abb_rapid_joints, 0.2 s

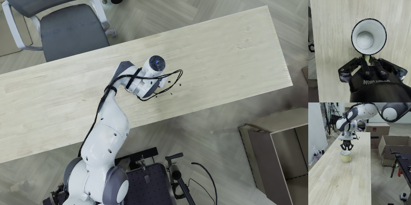R joints -24 70 -21 -58 34 116 41, 612 -397 52, 0 23 -97, 100 -2 -1, 16. Camera 441 -403 1097, 4 -2 -100, -30 -95 0
MoveAbsJ [-23.9,70.3,-20.9,-58.3,34.3,115.8,40.7], vmax, fine, tool0;
g_MoveTo 15.8;

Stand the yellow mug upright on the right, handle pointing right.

g_MoveTo 43.7;
